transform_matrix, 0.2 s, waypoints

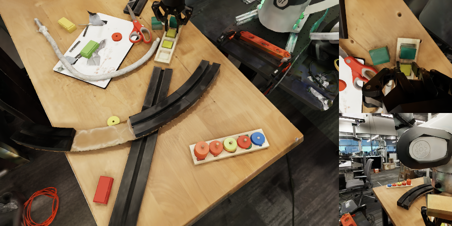R 330 -232 26, 0 0 -100, -54 84 0, 33. Camera 781 219 606, -31 -33 -89, -71 70 -1
matrix: -0.844 -0.536 -0.003 0.330 -0.536 0.844 -0.002 -0.232 0.004 0.000 -1.000 0.026; gripper: 0.033

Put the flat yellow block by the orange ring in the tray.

matrix: -0.845 -0.534 -0.003 0.329 -0.534 0.845 -0.002 -0.231 0.004 0.001 -1.000 0.037; gripper: 0.045
